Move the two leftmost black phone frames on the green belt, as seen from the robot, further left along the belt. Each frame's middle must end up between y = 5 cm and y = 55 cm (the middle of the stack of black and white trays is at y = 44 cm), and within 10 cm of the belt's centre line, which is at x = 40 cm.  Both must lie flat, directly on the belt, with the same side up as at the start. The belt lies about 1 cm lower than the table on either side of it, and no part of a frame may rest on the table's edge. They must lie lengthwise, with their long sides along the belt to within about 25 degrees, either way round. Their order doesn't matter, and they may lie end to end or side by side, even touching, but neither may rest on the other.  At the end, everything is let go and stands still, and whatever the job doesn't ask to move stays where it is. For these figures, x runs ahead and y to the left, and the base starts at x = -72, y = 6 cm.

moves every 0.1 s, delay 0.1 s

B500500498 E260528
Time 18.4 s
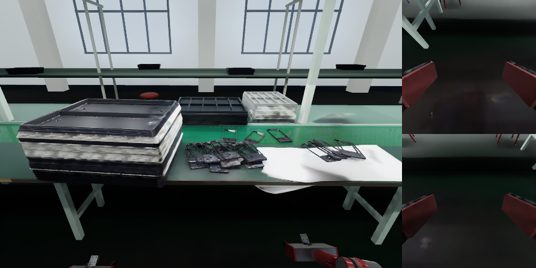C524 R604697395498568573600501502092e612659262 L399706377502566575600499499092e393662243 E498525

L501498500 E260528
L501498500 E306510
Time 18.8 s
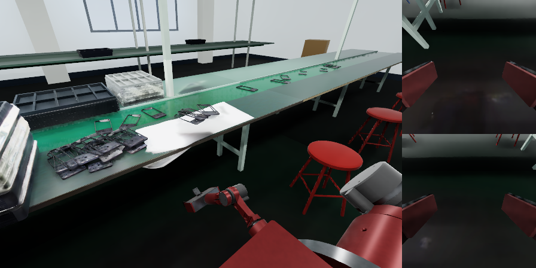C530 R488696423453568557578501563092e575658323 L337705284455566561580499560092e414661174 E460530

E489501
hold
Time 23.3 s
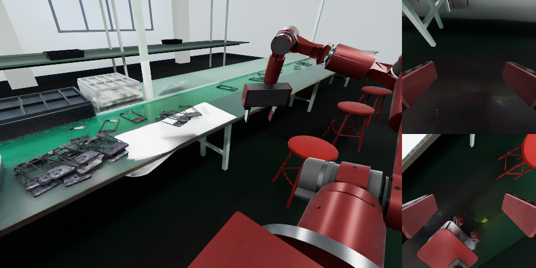C530 R557581427498596527600500508092e628522374 L329700254446566552569499573092e423656159 E452530

B514496522
B514497522
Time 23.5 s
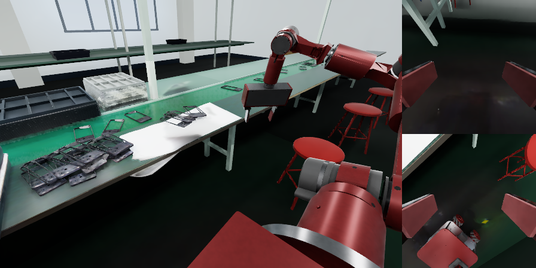C530 R556586428498596527600500508092e627527376 L329705255445566552568499573092e424662160 E452530

B515497522
B515497522
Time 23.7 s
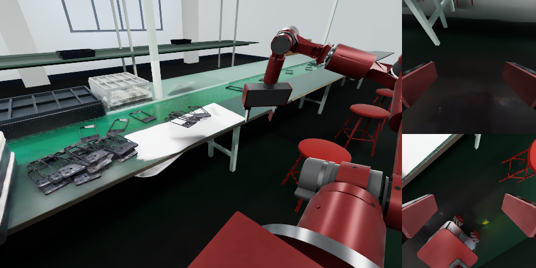C530 R557587430498596527600500507092e628527377 L328706258446566553569499572092e422662163 E452530

B515496522
B515496522
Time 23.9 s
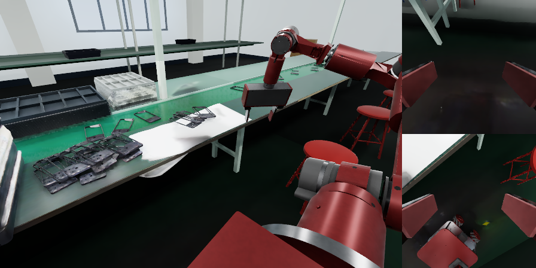C529 R558584429498596527600500508092e629525377 L330703255445566552568499573092e425660160 E452530

B514496522
B514496522
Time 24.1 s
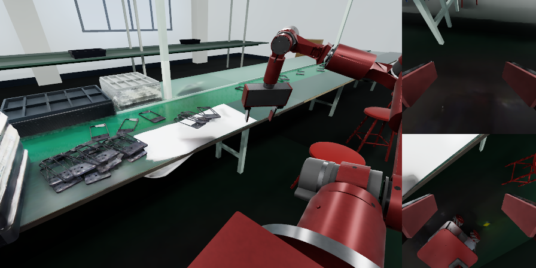C530 R557584427498596527600500508092e628525375 L329703253445566552568499573092e425660159 E452530

B514496522
B514496522
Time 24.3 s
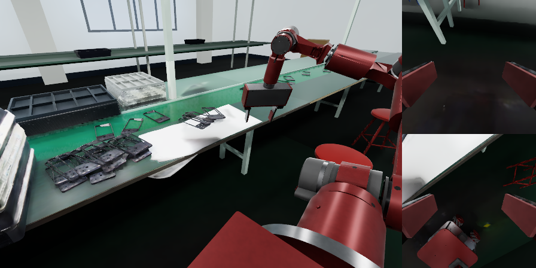C530 R559588422498596527600500508092e630529370 L331707249445566552568499573092e426663154 E452530

B515496522
B515496522
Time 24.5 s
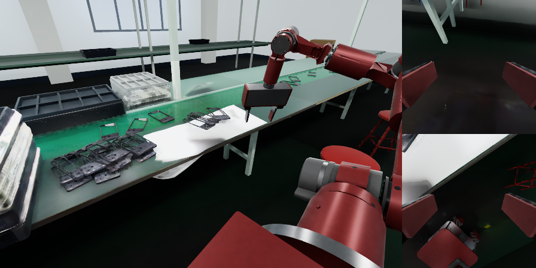C530 R559586427498596527600500508092e630527375 L332705253445566552568499573092e427662159 E452530

B515496522
B514496522
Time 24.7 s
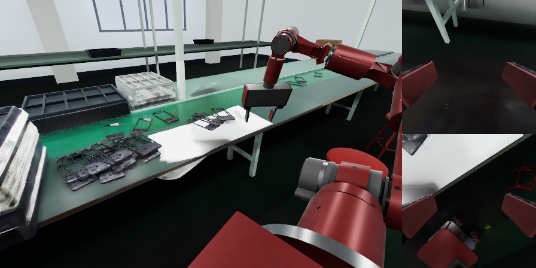C530 R558587427498596527600500508092e629527375 L330706254445566552568499573092e425662159 E452530

B514497522
B514497522
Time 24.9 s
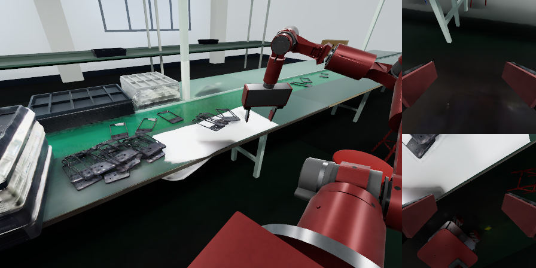C530 R557585421498596527600500508092e628526370 L330704247445566552568499573092e425661152 E452530

B514497522
B515497522
